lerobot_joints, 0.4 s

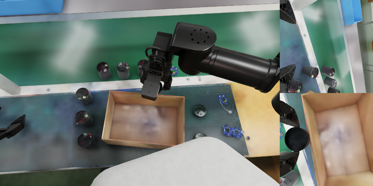R joints -81 -29 88 -93 13 -6 86, 449 -53 176, 0 0 -100, 35 94 0, 59. L joints 13 17 46 -132 -19 56 -80, 371 463 218, 75 -26 -60, -35 -94 -2, 92. Camera 148 28 861, 38 -2 -93, -7 -100 0
{"right_j1.pos": -80.7, "right_j2.pos": -29.3, "right_j3.pos": 87.7, "right_j4.pos": -92.6, "right_j5.pos": 12.6, "right_j6.pos": -6.0, "right_j7.pos": 86.4, "right_grip.pos": 64, "left_j1.pos": 12.8, "left_j2.pos": 16.5, "left_j3.pos": 46.4, "left_j4.pos": -132.0, "left_j5.pos": -18.5, "left_j6.pos": 55.7, "left_j7.pos": -79.9, "left_grip.pos": 100}

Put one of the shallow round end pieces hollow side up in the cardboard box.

{"right_j1.pos": -80.8, "right_j2.pos": -26.8, "right_j3.pos": 88.1, "right_j4.pos": -93.2, "right_j5.pos": 12.8, "right_j6.pos": -5.8, "right_j7.pos": 86.7, "right_grip.pos": 56, "left_j1.pos": 12.8, "left_j2.pos": 16.5, "left_j3.pos": 46.4, "left_j4.pos": -132.0, "left_j5.pos": -18.5, "left_j6.pos": 55.7, "left_j7.pos": -79.9, "left_grip.pos": 100}
